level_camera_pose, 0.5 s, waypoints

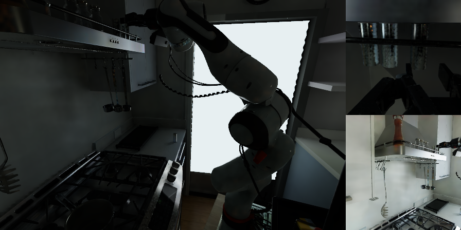R -203 -170 809, -93 0 38, -38 0 -93, 43. Camera 694, 0 30 96, 100 0 0
R449457452407500538462500407043

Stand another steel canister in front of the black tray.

R437457458407500538462500407043
